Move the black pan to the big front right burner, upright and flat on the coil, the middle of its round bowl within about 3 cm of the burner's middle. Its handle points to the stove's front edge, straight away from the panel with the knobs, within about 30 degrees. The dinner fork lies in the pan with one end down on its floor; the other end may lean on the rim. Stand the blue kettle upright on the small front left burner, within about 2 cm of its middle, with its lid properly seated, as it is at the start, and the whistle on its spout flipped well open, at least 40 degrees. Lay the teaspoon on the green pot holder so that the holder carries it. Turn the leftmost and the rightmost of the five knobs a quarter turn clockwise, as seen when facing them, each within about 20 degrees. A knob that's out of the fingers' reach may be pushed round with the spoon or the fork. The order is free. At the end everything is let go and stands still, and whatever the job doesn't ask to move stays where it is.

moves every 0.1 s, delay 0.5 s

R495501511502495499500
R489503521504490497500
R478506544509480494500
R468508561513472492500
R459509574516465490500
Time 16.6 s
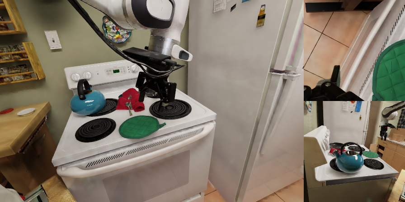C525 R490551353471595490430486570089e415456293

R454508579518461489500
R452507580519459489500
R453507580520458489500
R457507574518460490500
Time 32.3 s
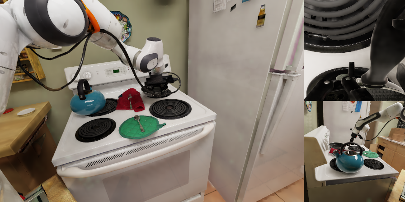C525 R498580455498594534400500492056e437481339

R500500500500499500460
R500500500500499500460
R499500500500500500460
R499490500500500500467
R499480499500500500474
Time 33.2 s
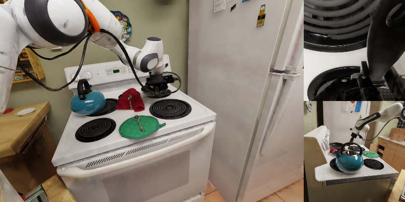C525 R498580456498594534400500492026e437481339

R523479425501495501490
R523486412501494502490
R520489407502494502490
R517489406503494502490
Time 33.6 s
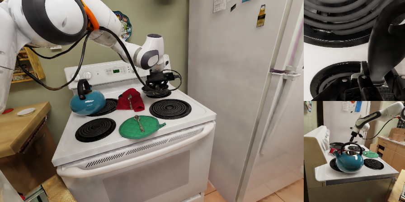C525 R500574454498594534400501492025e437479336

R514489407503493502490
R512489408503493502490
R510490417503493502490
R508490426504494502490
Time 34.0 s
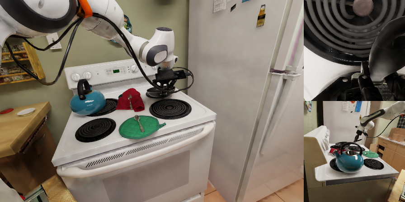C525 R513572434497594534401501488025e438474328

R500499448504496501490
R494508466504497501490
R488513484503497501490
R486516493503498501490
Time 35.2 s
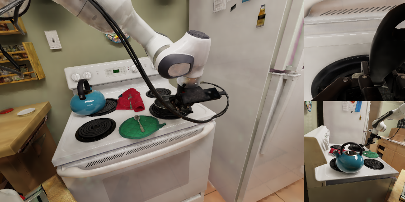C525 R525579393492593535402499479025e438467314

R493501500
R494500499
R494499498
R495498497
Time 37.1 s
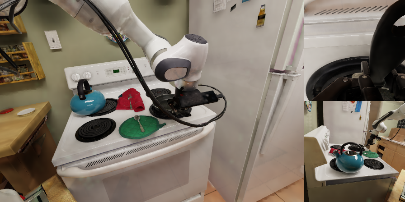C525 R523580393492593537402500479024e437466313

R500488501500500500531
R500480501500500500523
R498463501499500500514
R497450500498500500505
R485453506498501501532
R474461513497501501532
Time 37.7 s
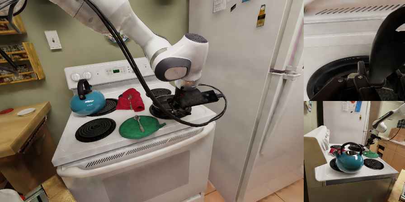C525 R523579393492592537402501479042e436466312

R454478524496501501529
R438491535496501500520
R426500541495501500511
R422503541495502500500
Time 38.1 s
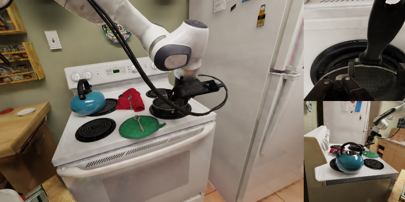C525 R522565394492592538403502477059e432463310

R424502540496503498500
R426501538497503498500
R428500537497503498500
R428500537497503498500
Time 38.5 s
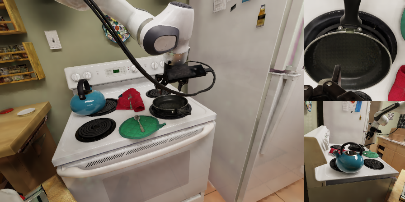C525 R507557404491593537403500476089e425460307

R435500536497503498500
R440501534498503498500
R456503527498503498500
R470503520499503498500
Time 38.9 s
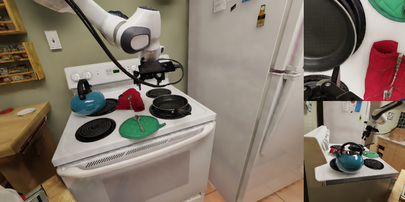C525 R482555419490594533403499476089e418459307

R487504512499503498500
R497504508500503498500
R502504505500503499500
R503504505
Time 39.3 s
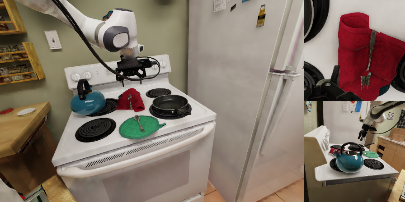C525 R461553429491595531403499476089e415458307

R503504505
R503504505
R502504504
R501505504
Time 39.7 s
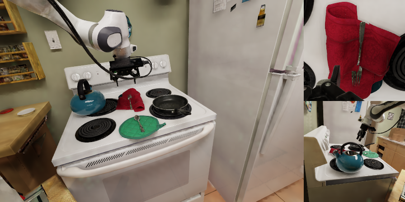C525 R457553431492595530403499476089e414458307

R501505503
R501504503
R501502502
hold
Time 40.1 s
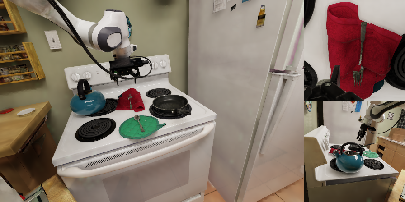C525 R458553431493595531402500478089e414458308

hold
R500498501
hold
hold
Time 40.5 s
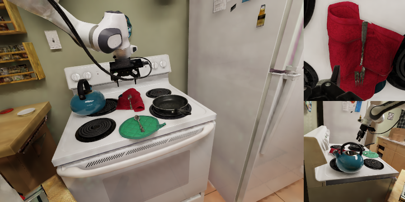C525 R458555432493595531402500479089e414459308

hold
hold
hold
R498508507503500501460
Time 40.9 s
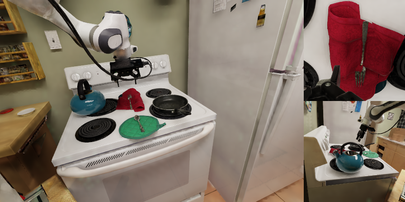C525 R458554432493595531402500479089e414459309

R497515514506500501460
R493530529512500503460
R490544540517500504460
R489554541518500504460
R491559538517500503466
R495556524512500502475
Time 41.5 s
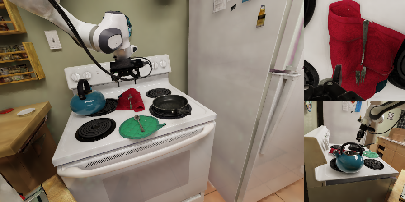C525 R458555434494594532402501479076e415459310

R499550512507500501485
R502537503504500500494
R504525500
R504516500
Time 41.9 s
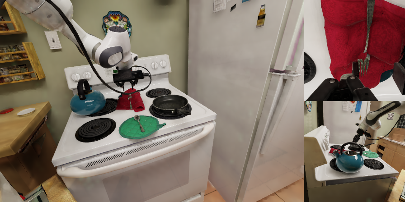C525 R455568447490587548402499480037e419463318

R504513500
R504510500
R504509500
R504507500
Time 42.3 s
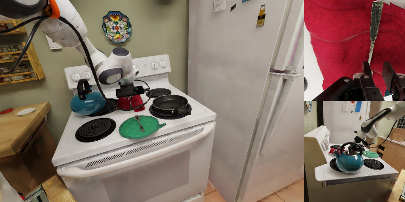C525 R454583450489585552402499480022e424468327

R503506500
R503503500
R503501500
R504499500
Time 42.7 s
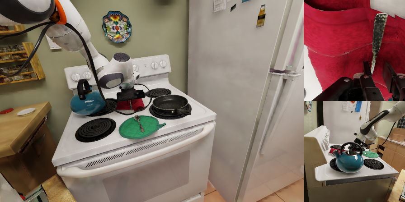C525 R454587450489585552402499480022e425469329

R504499499
R503499499
R502500499
hold
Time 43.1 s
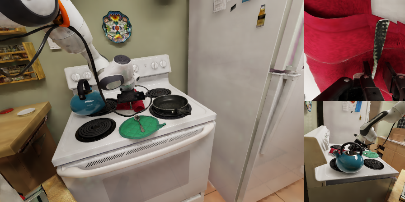C525 R454589450489585552402499480022e426470330

hold
hold
hold
hold
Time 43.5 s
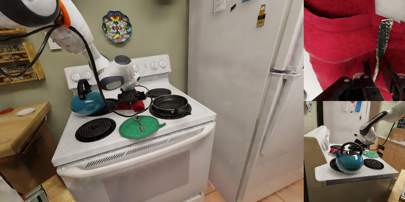C525 R455588450489584554402500480022e427470329

hold
R500500499500500500478
R500500499500500500478
R500500499500500499481
R500500499500500499491
R499489499500500500493
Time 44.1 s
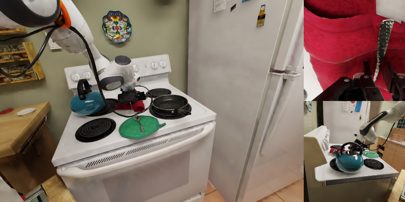C525 R455588450489584554402500480022e427470329

R499479498499500500493
R501463502500502503493
R503450505500504506493
R508446513501509515493
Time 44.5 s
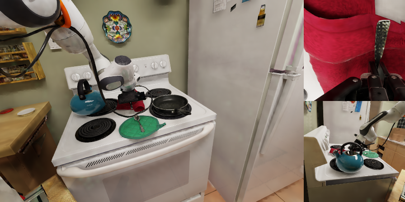C525 R455588450489583554402500480007e427470329

R514448520502513523493
R520451527504517531493
R524453533505520537493
R527454539506523541493
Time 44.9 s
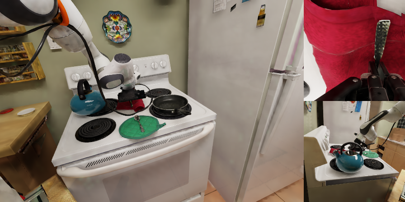C525 R456583452489583555402499482007e426469328

R527455543506524543493
R527456546506524545493
R526456547507525546493
R526455548507525547493
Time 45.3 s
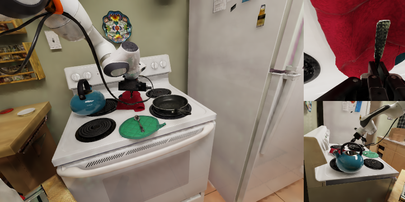C525 R460567458478576562403475497007e427468325

R526454548507525547493
R525453548508524547493
R525452547508523546493
R526451546508522545493
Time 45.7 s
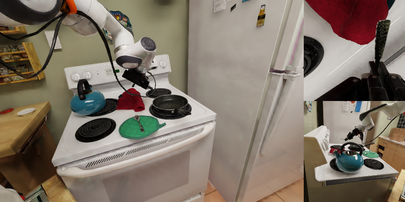C525 R469554468468558575424437517007e433471327

R528451546508522544493
R528455545507521540493
R527459544506519536493
R522473546504514527493
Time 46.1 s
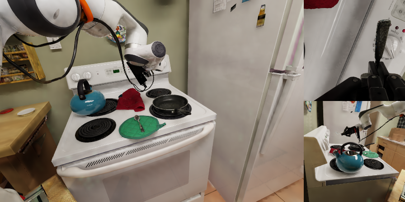C525 R477541481469536588466409525007e439476331

R517485548503510520493
R512498548503506513493
R508507548502503508493
R507509540502501505493
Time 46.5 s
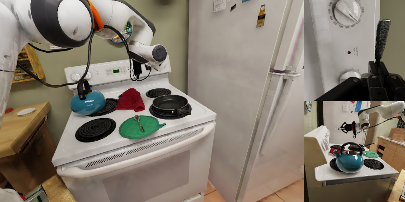C525 R485528492479518596510403521007e442481335

R506508533501500503493
R505504526
R503502523
R502499517
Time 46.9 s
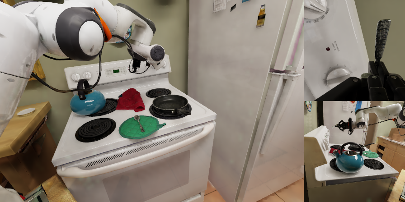C525 R488526502485513598526405517007e444489342

R500497513
R500496509
R500496507
R499497506
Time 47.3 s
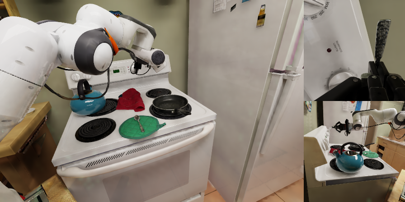C525 R489529509485512598528405516007e445497348

R498498505
R498499504
R499500502
hold
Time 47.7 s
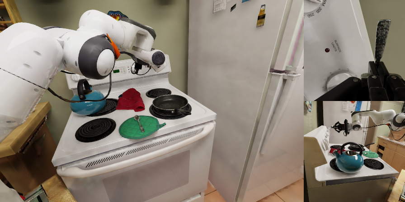C525 R490529511485511598528405515007e445500350

hold
hold
hold
hold
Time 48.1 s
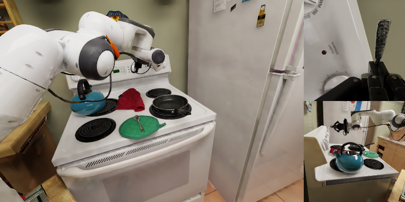C525 R489528513484512598528405516007e444501351

hold
R501501501
R503502503
R505503505
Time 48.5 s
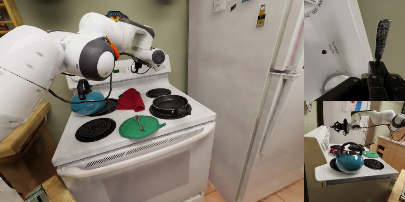C525 R489529513485512598528405516007e444502351

R506503506
R507502506
R507501507
R507501506
R508501506
R510503504
R512505503
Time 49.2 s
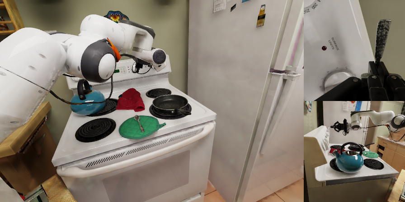C525 R491530513485513598529406517007e444503352

R513508502
R514510501
R514512500
R513514499
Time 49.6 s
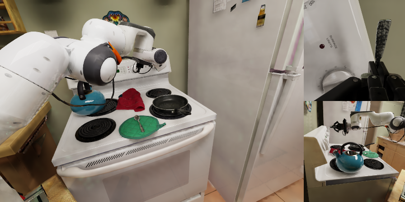C525 R492529515484513598529406517007e444506353

R512515499
R510516498
R509517497
R508517497
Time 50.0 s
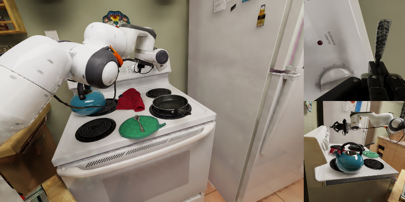C525 R494530515484512598528405516007e445509354

R507515497
R506514497
R505512497
R504512497
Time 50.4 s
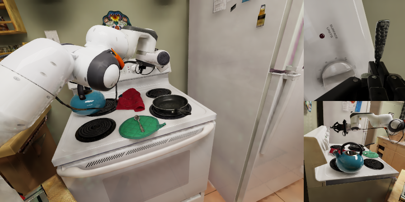C525 R496531515484512598528405516007e445510354

R504511497
R504511497
R503510497
R501507498
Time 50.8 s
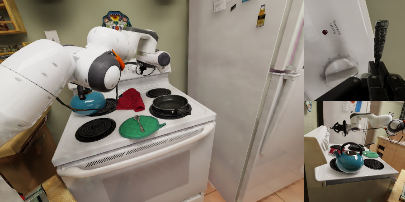C525 R496532515485512598529406516007e446511355

R500504499
R499503500
R499503500
R499503500
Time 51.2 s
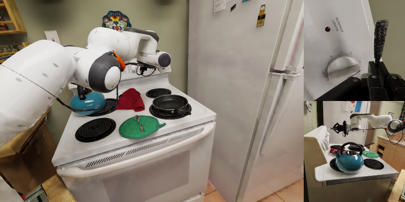C525 R497534515485512598528405516007e446512355

R499503500
R499503500
R499503500
R499503500
R499503500
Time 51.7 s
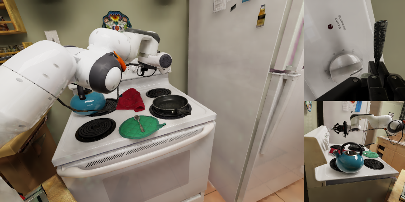C525 R498534515484512598528405516007e447511354

R499503500
R499503500
R497494501
R495485501
R494476491
R493468481
R493459458497500499493
R494452436496500497493
R495466419487498490493
R493485408479495484493
R489509404469491478493
R488527402462490476493
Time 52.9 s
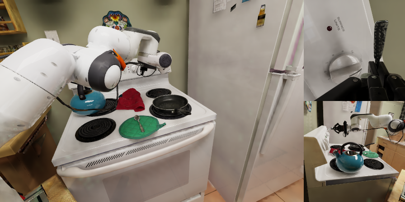C525 R497533512484512598530406516007e447506351

R490534403458490475493
R491535405458491474493
R492533409458491473493
R493531411459491473493
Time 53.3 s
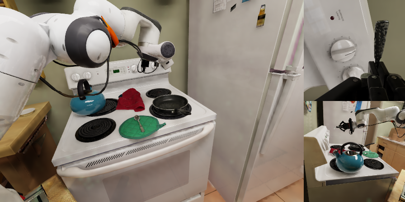C525 R501530492485530594517407532007e445488340

R494529413459491473493
R496528415460491473493
R498527419463491474493
R499526424466491476493
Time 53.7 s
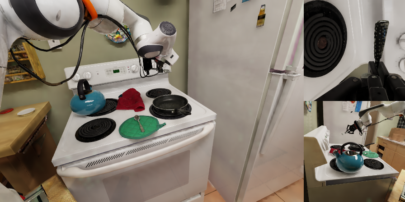C525 R503547465491571570489430570007e437475331

R498527445476493482493
R497527464486496488493
R496519483494497493493
R499511496499498495493
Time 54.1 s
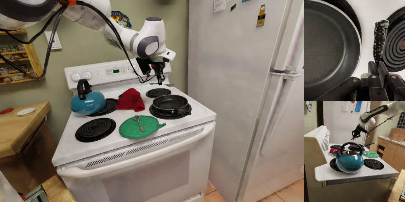C525 R504563440509595531468473591007e431470327

R500504504501498496493
R501501509502498496493
R501500510502498496493
R501501511502499496493
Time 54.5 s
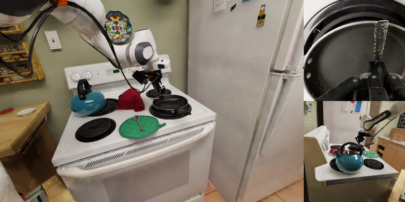C525 R504577424521597510462499592007e428469327

R501498510502499497493
R500497509502499497494
R500497509502498497494
R500497508501498497494
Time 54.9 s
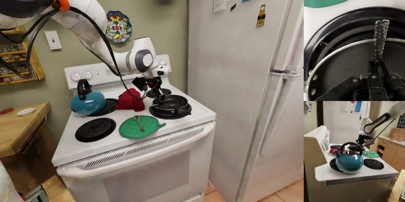C525 R504583422521597509461500592007e429470328

R499496508501498498494
R499496508
R499496508
R499497507
